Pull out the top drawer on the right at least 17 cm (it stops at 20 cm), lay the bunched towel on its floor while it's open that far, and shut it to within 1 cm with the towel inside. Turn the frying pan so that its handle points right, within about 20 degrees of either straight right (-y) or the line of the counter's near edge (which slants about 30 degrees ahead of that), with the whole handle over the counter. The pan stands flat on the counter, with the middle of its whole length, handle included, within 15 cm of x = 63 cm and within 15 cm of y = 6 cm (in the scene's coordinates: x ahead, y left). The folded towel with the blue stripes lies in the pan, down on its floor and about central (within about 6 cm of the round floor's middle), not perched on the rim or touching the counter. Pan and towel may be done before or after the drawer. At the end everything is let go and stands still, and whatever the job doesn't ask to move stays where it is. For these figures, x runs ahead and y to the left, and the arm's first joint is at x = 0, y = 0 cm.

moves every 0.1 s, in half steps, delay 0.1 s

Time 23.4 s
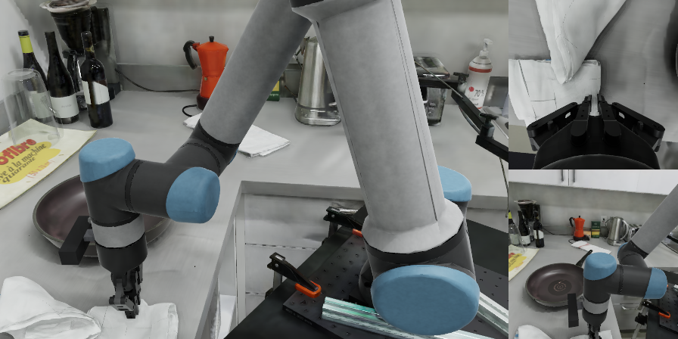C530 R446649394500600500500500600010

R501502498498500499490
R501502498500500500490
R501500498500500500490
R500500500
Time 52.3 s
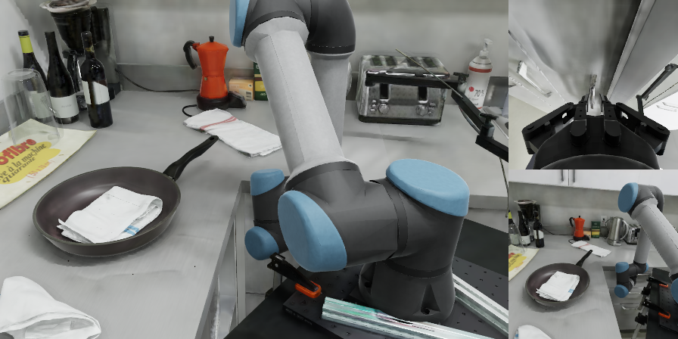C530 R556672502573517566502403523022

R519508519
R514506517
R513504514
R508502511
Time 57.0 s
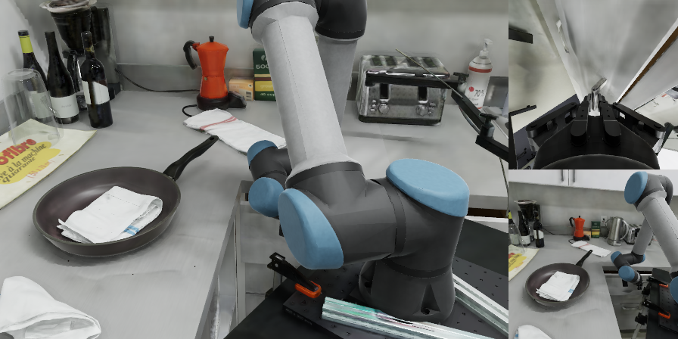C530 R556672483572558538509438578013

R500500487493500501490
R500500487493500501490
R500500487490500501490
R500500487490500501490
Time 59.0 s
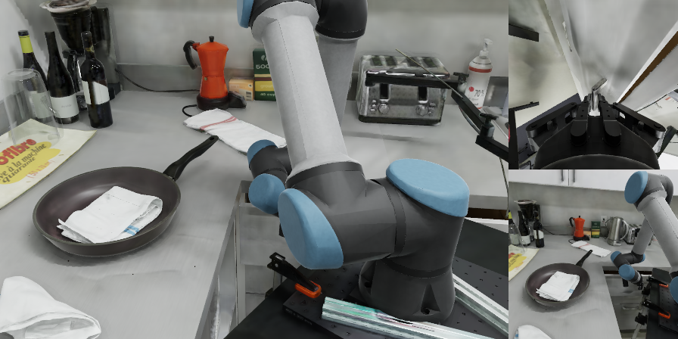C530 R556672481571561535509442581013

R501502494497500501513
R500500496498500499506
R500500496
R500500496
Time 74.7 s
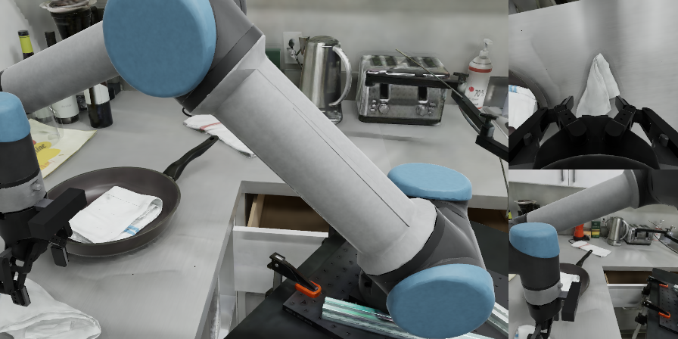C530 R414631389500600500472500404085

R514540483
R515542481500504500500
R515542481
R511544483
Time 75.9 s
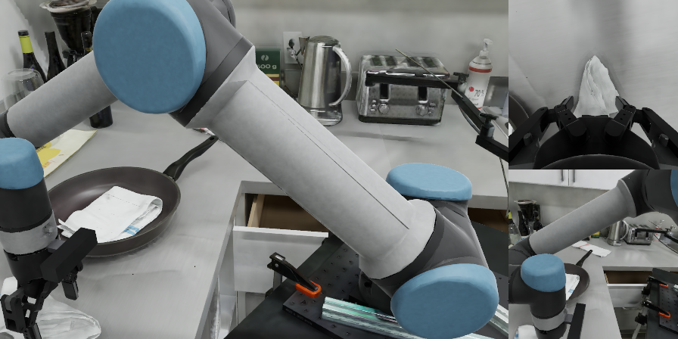C530 R416646385500600500470500405085

R503524499
R503516499500500500460
R503512499500500500460
R503508499500500500460
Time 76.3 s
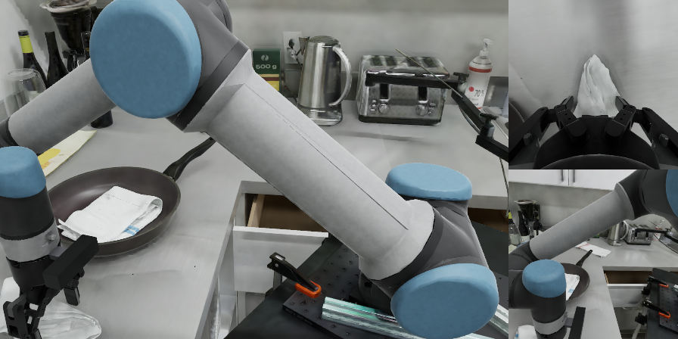C530 R416648385500600500470500405085

R503506499
R503504499500500500460
R503504499500500500460
R503502499500500500460
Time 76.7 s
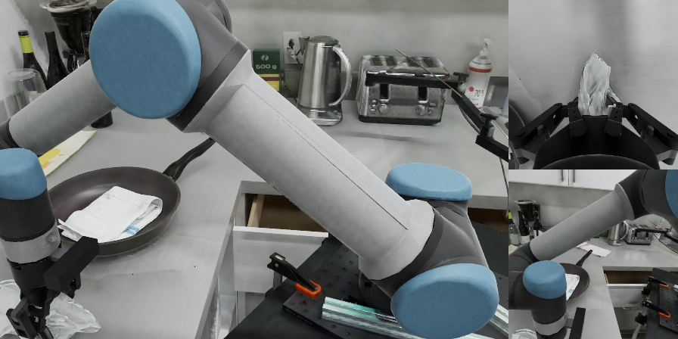C530 R417649385500600500470500405045

R500502500500500500460
R500500500500500500467
R500500500500500500480
R500498500500500500484
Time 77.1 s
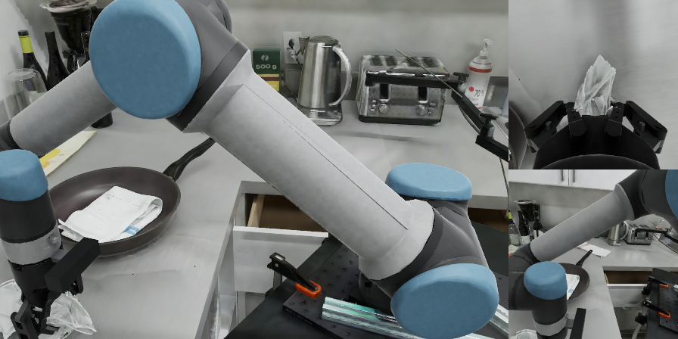C530 R417649385500600500470500405016

R500498500500500500484
R500498500500500500484
hold
hold
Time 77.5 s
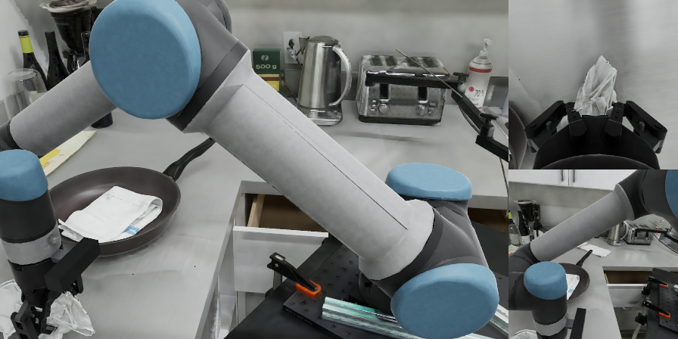C530 R417649385500600500470500405016

hold
hold
R500486500
R500474500
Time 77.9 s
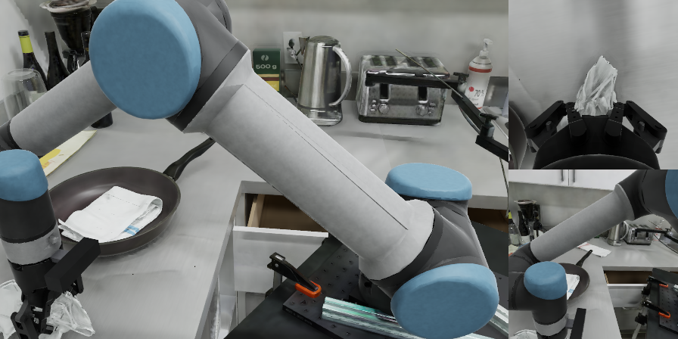C530 R417649385500600500470500405016

R499464502
R497456501
R497450501
R496448500
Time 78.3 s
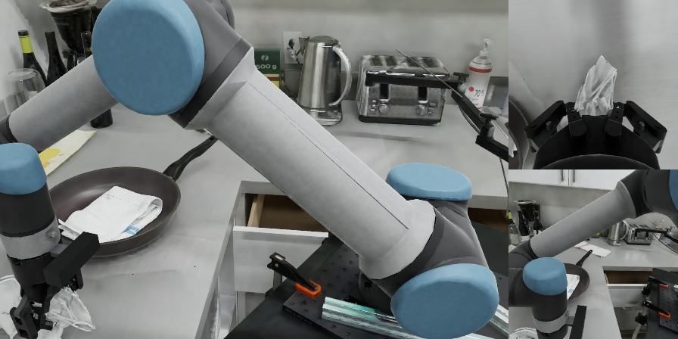C530 R417646385500600500470500405016

R495450502
R495450502
R495448502
R497448501
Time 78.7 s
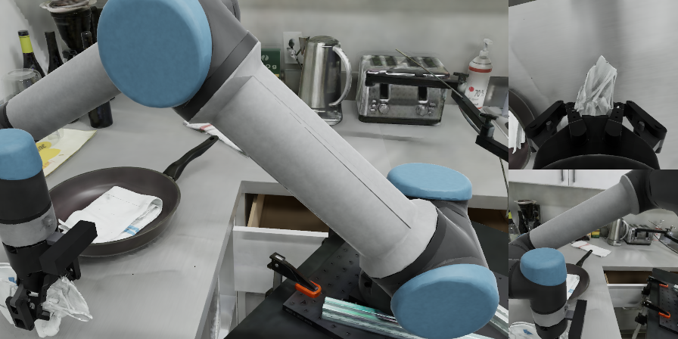C530 R417640385501600500470500405015

R497446501
R497446501
R495444502
R495450502
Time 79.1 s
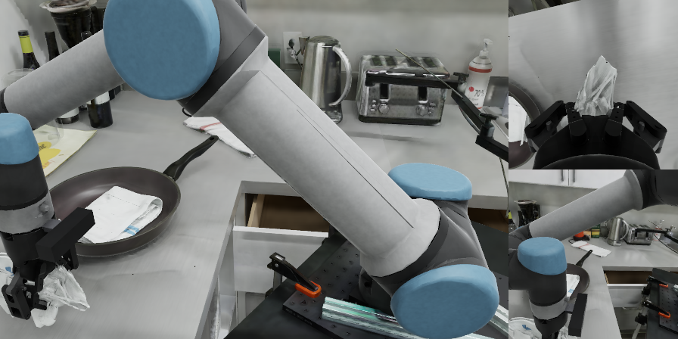C530 R417634385501600500470500405015

R495448502
R495448502
R497446501
R497446501
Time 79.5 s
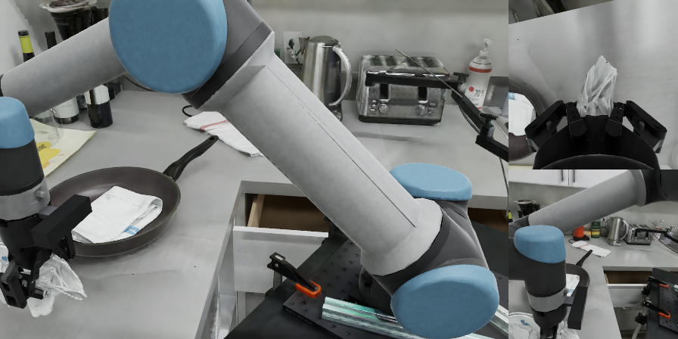C530 R417629385501600500470500405015

R497446501
R497444501
R497450501
R495450502
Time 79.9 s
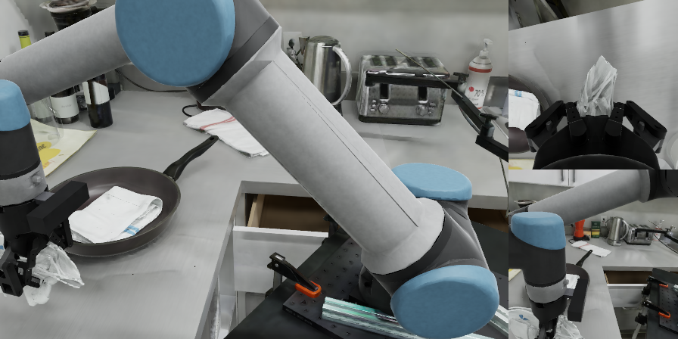C530 R417623385501600500470500405015

R495448502
R495446502
R497446501
R497444501
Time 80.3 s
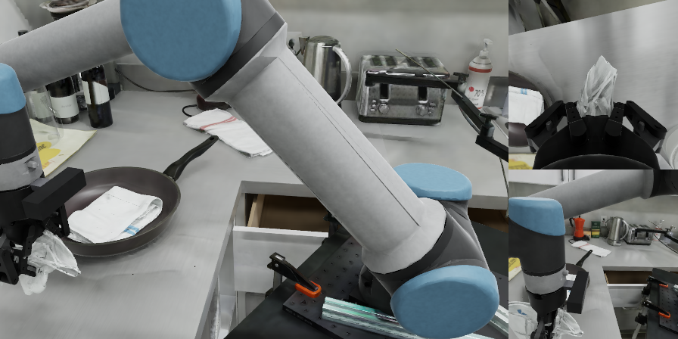C530 R417617385501600500470500405015

R497444501
R497450501
R497462501
R497472501
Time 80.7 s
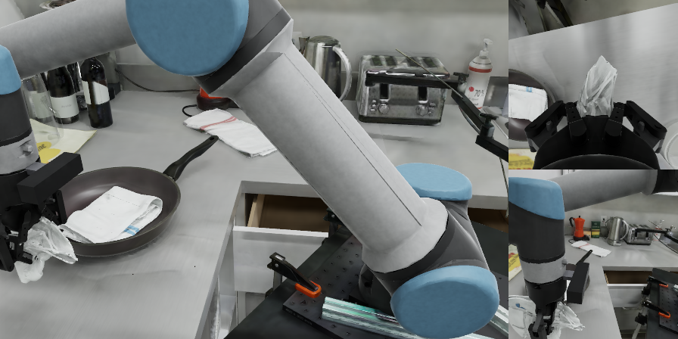C530 R417612385501600500470500405015

R497482501
R497488501
R497492501
R497492501
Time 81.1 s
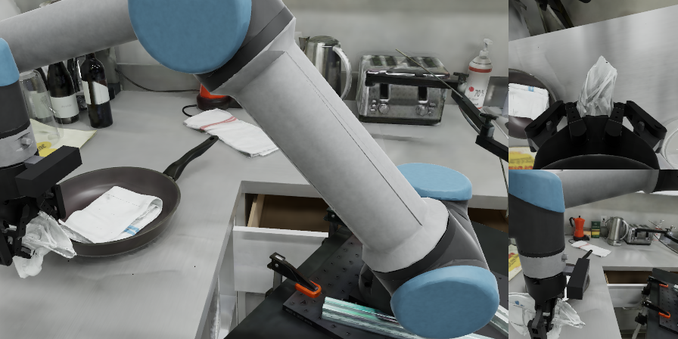C530 R417611385501600500470500405015

R497494501
R497496501
hold
hold
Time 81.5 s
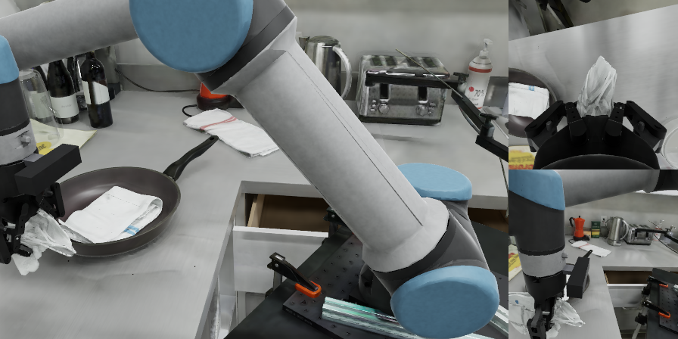C530 R417610385500600500470500405015

hold
hold
hold
hold
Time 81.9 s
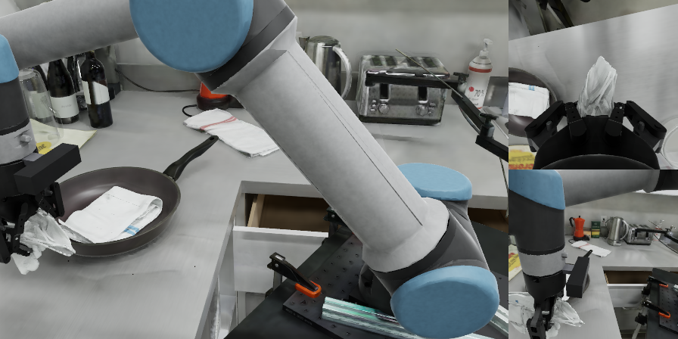C530 R417610385500600500470500405015

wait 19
R501500510500504500490
R504502539500516500490
R513504582500534500490
R525506636500558500490
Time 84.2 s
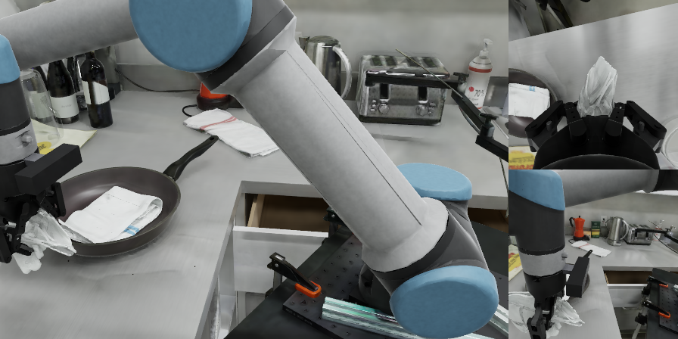C530 R417610388500600500467500406015

R544508689502582501490
R568510737502604501490
R559506693501586503490
R585508718501600503490
